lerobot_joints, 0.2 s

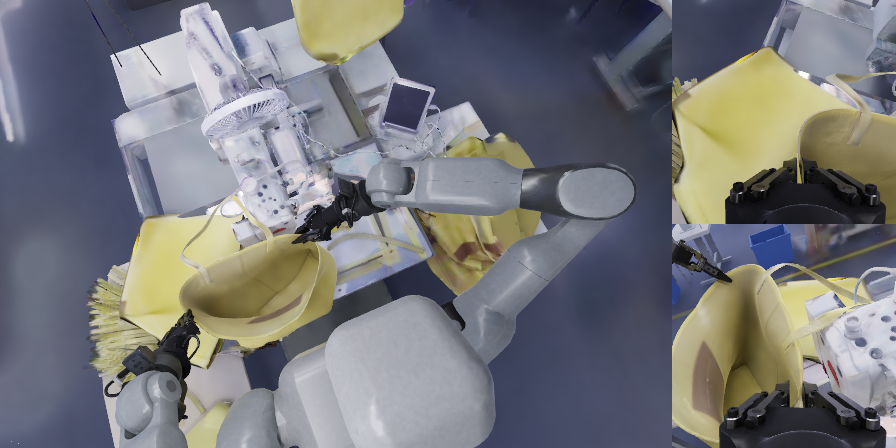R joints 85 43 -117 123 112 -19 -26, 349 26 674, 4 76 -65, 94 -25 -24, 15. L joints 29 71 11 -147 -152 23 0, 283 329 673, 58 -6 -81, 22 -95 23, 7. Camera 120 9 1594, 24 -10 -97, -39 -92 0
{"right_j1.pos": 85.0, "right_j2.pos": 43.4, "right_j3.pos": -117.0, "right_j4.pos": 123.5, "right_j5.pos": 112.3, "right_j6.pos": -19.1, "right_j7.pos": -26.2, "right_grip.pos": 17, "left_j1.pos": 28.7, "left_j2.pos": 71.5, "left_j3.pos": 10.8, "left_j4.pos": -146.7, "left_j5.pos": -151.8, "left_j6.pos": 22.7, "left_j7.pos": -0.2, "left_grip.pos": 8}

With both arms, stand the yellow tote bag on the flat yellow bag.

{"right_j1.pos": 86.1, "right_j2.pos": 43.3, "right_j3.pos": -116.7, "right_j4.pos": 123.5, "right_j5.pos": 113.2, "right_j6.pos": -20.1, "right_j7.pos": -26.5, "right_grip.pos": 9, "left_j1.pos": 27.9, "left_j2.pos": 72.5, "left_j3.pos": 10.3, "left_j4.pos": -145.9, "left_j5.pos": -151.9, "left_j6.pos": 24.6, "left_j7.pos": 0.3, "left_grip.pos": 0}
